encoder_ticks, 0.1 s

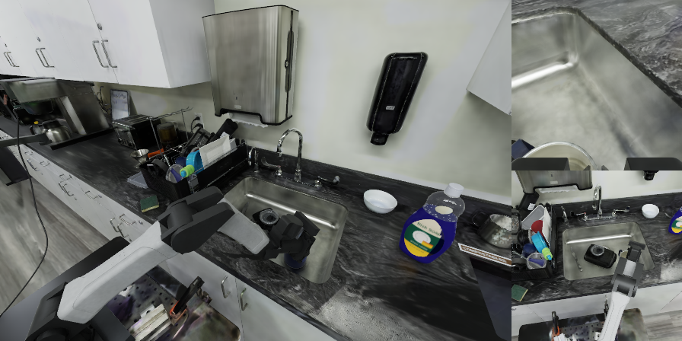R joints -30 158 100 25 0 0, 543 -311 84, 73 -42 -54, -50 -87 0, 11. Camera 73 -404 721, 72 46 -52, 52 -85 -3
1709,3841,3182,2334,2049,2051,11

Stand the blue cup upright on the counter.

1708,3804,3173,2335,2045,2050,0
